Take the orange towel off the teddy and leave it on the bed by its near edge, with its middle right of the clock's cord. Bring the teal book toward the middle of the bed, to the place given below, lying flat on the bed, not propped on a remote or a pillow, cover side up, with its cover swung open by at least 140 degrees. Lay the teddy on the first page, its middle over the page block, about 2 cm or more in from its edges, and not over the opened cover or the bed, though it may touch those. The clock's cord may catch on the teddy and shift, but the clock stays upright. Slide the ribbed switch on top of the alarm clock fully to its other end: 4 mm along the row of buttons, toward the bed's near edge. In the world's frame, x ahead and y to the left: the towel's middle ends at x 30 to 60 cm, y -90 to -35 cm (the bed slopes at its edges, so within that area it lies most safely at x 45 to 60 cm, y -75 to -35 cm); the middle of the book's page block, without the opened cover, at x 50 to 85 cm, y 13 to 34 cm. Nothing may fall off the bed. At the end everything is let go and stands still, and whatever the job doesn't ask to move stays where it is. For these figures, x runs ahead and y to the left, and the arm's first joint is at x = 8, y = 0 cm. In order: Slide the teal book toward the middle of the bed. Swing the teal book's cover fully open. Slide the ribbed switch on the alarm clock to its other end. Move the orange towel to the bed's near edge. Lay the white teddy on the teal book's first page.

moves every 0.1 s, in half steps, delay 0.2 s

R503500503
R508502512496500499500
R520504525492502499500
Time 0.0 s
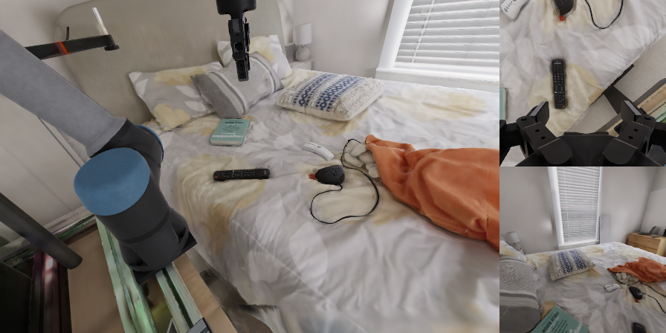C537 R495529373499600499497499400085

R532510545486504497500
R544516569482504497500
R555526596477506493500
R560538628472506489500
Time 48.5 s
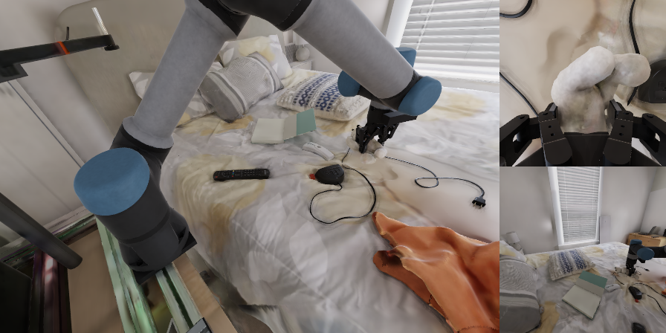C537 R595607402499600500402500479053

R501456509
R501456509
R501454509
R501450509
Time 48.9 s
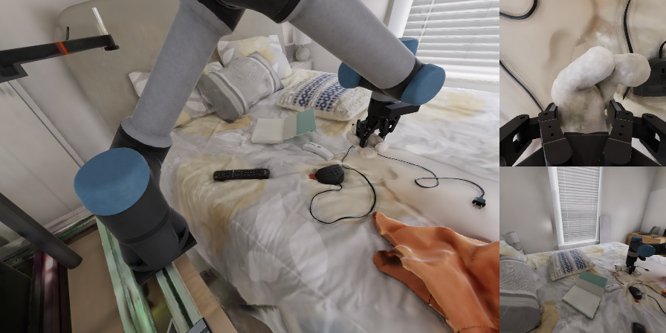C537 R594602402499600500402500479053

R500448511
R500448511
R500446511
R500446511
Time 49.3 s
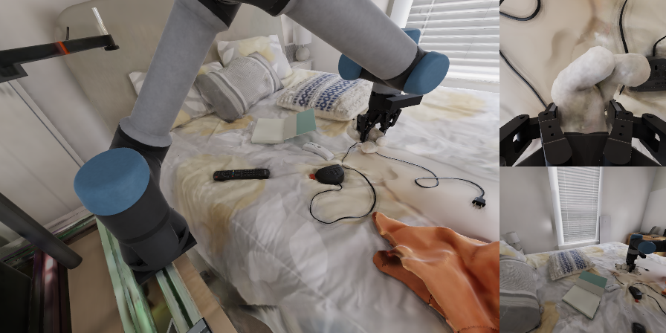C537 R594597403499600500402500479053

R501456509
R503468508
R504480506
R505488504
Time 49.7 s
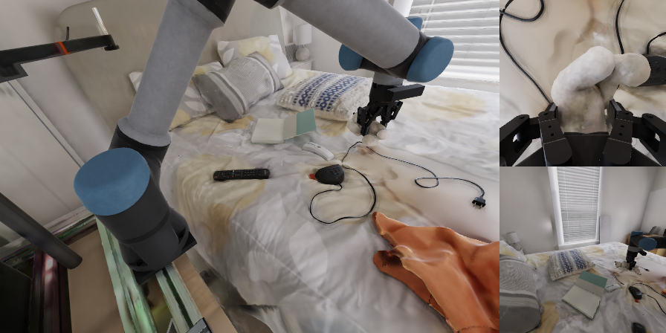C537 R594592404499600500402500479053

R503492503
R503494503
R503496503
R503498503
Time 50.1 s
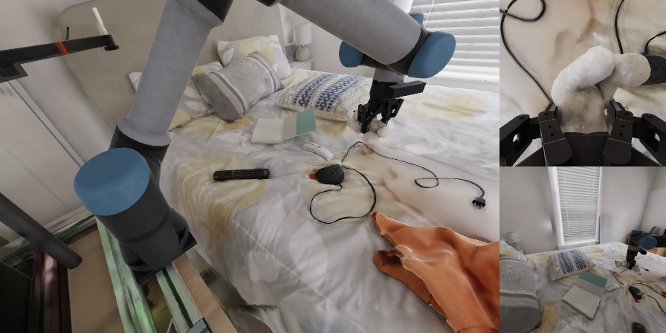C537 R594590404500600500402500479053

hold
hold
hold
hold
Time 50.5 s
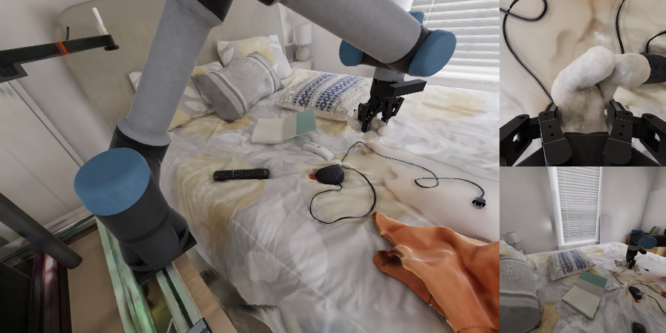C537 R594590405500600501402500479053

hold
R493502508
R475504536500504500490
R448506579500508500490
R415508626500512500490
R376508671500518500490
R336508707499522502490
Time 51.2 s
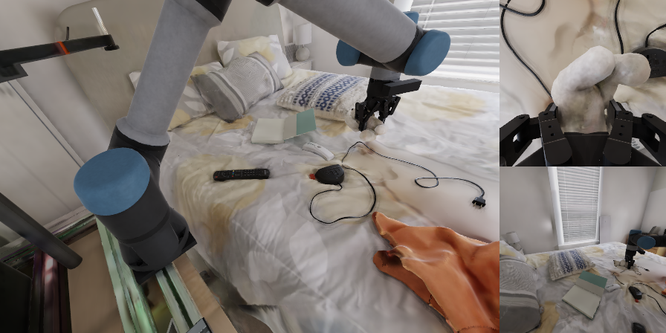C537 R591590410500600501402500480052

R362506667499518502490
R333508682499520502490
R308508690497522501490
R341508649498518499490
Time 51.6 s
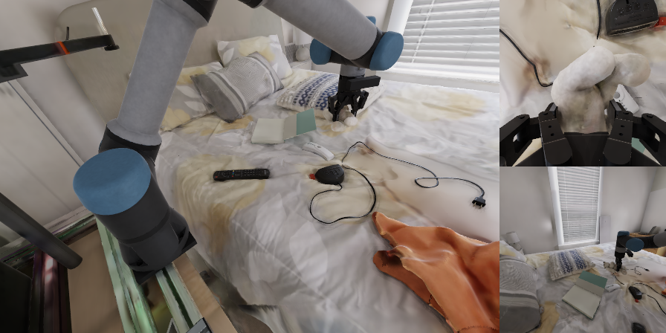C537 R574591433500600501401500488052

R311508661498520499490
R290508661500520500490
R329506625500516500490
R310506626500518500490
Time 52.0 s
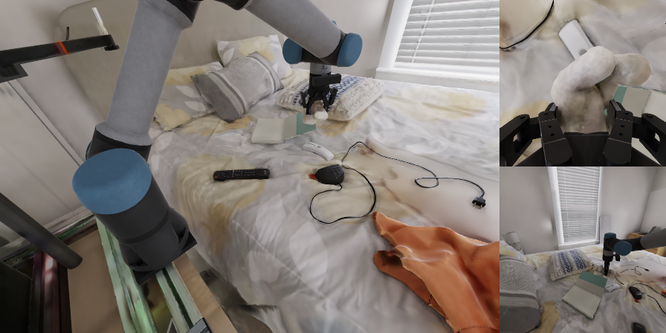C537 R553592453500600500400500497052

R306506618500518500490
R303508610500518500490
R318506594498518499490
R355506570498514499490
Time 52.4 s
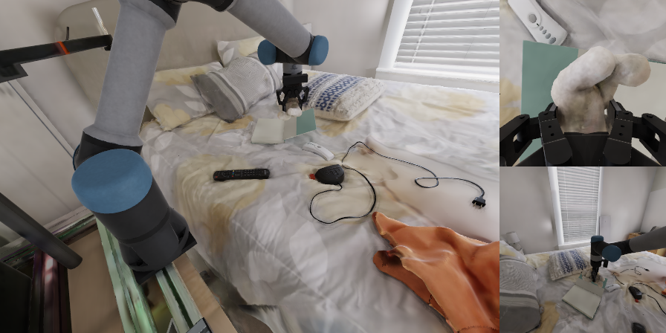C537 R530593469500600500400500504052

R402504543498510499490
R442502523
R469502509
R484500502
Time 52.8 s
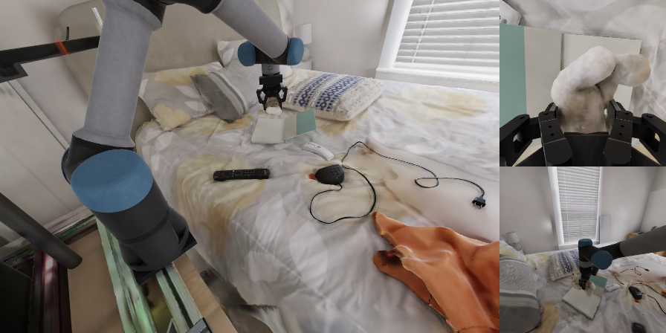C537 R515593477500600500400500509052

R492500499
R497500497
hold
hold
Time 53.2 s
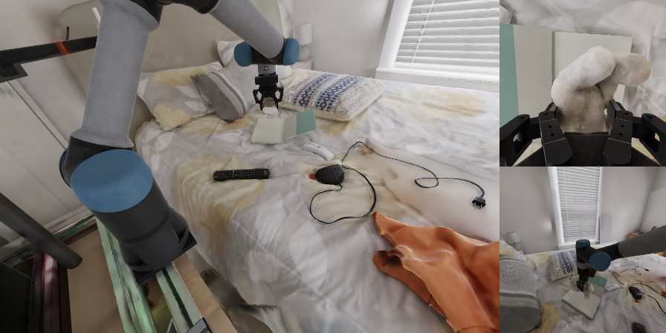C537 R512593478500600500401500511052

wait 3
R504540501
R504612501
R502652501
R501638498
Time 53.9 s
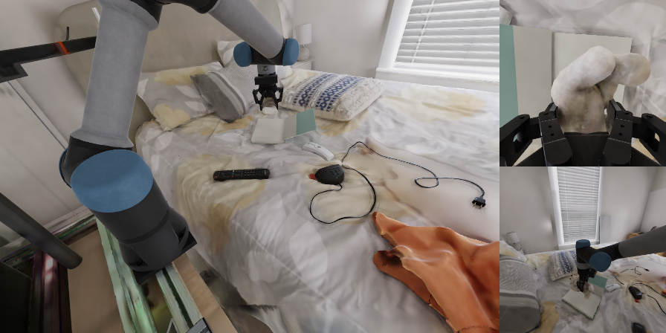C537 R512595478501600500401501510052

R499604497
R500564496
R499538497
R499524497
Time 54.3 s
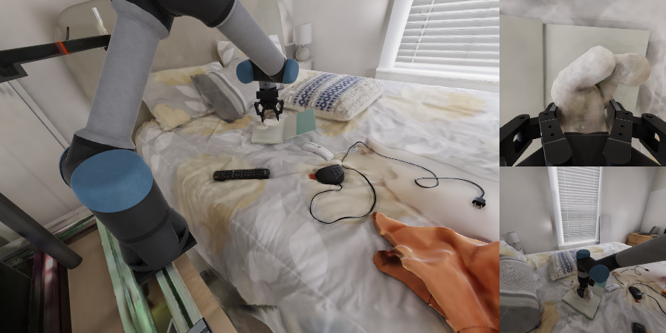C537 R512609478501600500401501510052

R499516497
R499512497
R499508497
R499504497
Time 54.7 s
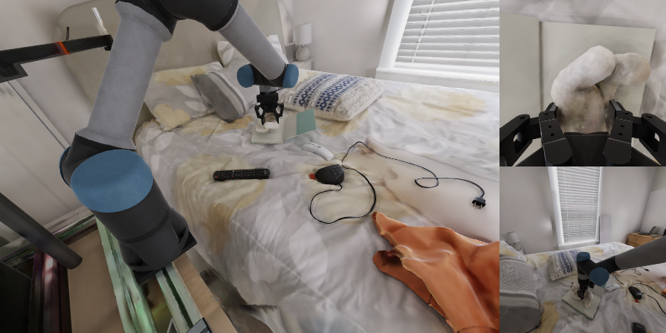C537 R512612478501600500401501510052

hold
hold
hold
R499496502
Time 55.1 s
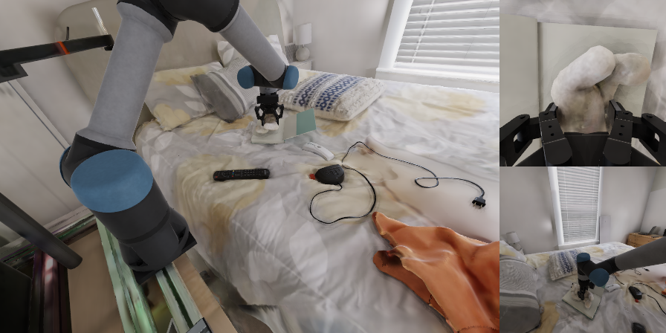C537 R512613477500600499401500511052

R499496502
R499496502
R499496502
R499496502
R499496502
R501496503502498501520
R501496503502498501520
R502496501502498501520
R502496501500500500520
R503498499500500500516
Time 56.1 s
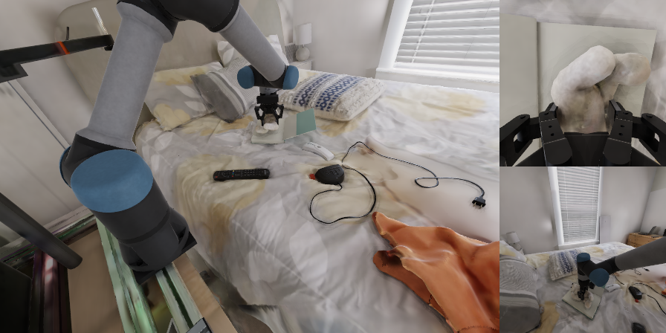C537 R512613478500600500400500510056

hold
hold
hold
hold
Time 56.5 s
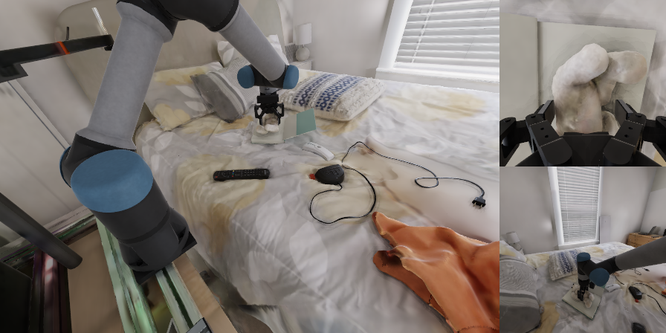C537 R512612477500600500400500510072

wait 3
R499488502
R499476502
R499464502
R499456502
R499452502
R499450502
R499448502
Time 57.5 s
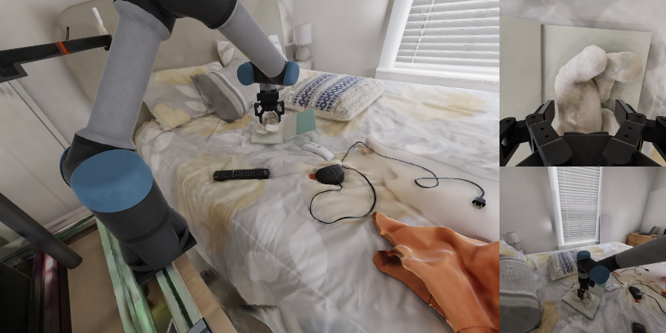C537 R512608477500600500400500510072

R499448502
R501458503
R501458503
R501458503
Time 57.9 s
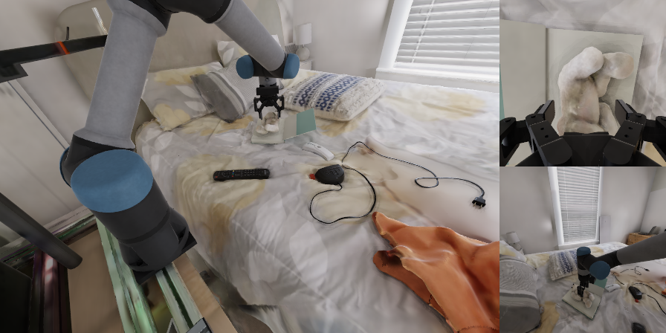C537 R512602477500600500400500510072

R501454503
R499452502
R499450502
R499448502
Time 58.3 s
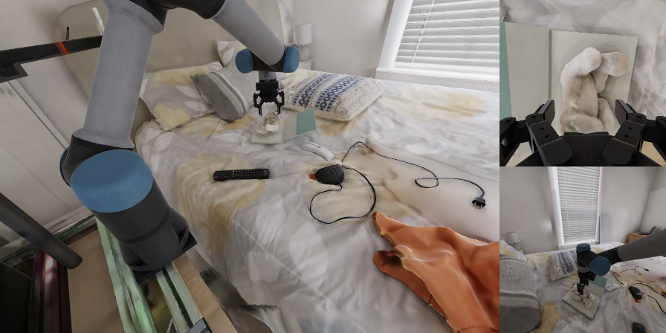C537 R512598478500600500400500510072

R499448502
R501448503
R501458503
R501470503
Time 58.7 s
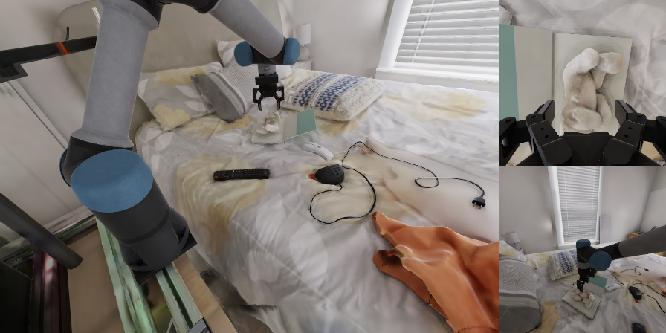C537 R512593477500600500400500510072

R499482502
R499490502
R499494502
hold
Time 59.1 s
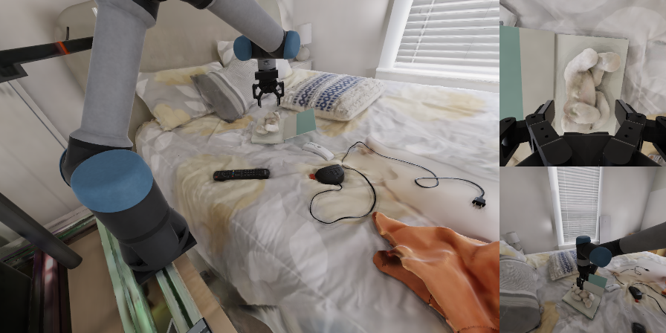C537 R512589478500600500400500510072

hold
hold
hold
hold
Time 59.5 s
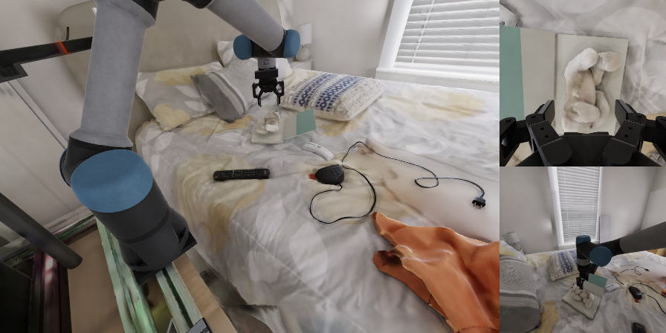C537 R512588478500600500401500510072

hold
hold
hold
hold
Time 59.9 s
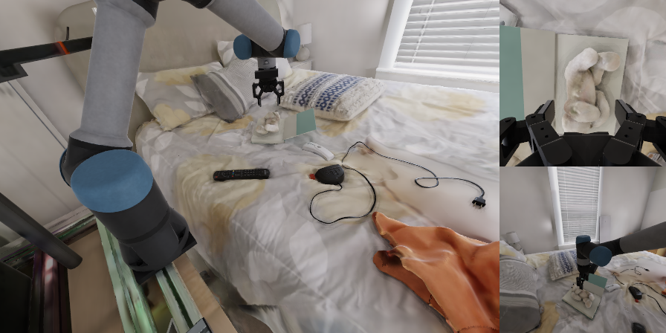C537 R512588478500600500401500510072

hold
hold
hold
hold
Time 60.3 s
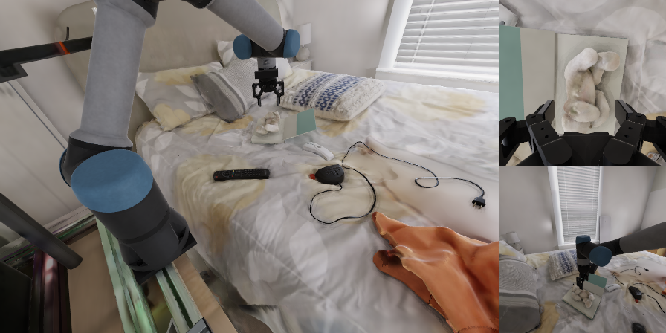C537 R512588478500600500400500510072

hold
hold
hold
hold
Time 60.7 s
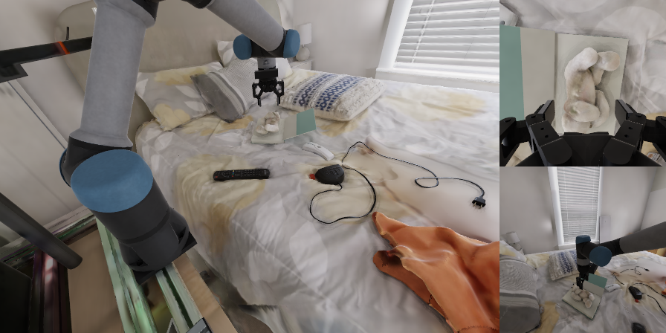C537 R512588478500600500400500510072

done
